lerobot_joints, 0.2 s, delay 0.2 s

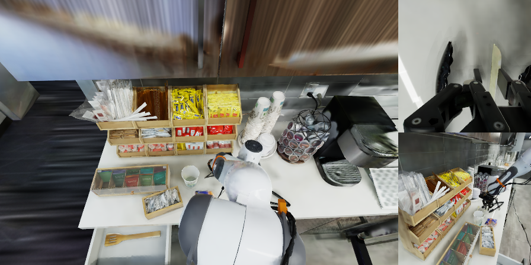R joints -18 28 -3 -118 4 147 79, 551 -210 14, -1 1 -100, 97 -23 -1, 27. Camera 160 -2 943, 61 0 -79, 1 -100 1
{"j1.pos": -17.6, "j2.pos": 28.3, "j3.pos": -3.3, "j4.pos": -117.9, "j5.pos": 3.5, "j6.pos": 147.1, "j7.pos": 79.1, "grip.pos": 31}

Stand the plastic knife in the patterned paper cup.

{"j1.pos": -17.7, "j2.pos": 29.0, "j3.pos": -3.4, "j4.pos": -117.6, "j5.pos": 3.5, "j6.pos": 148.1, "j7.pos": 79.1, "grip.pos": 31}
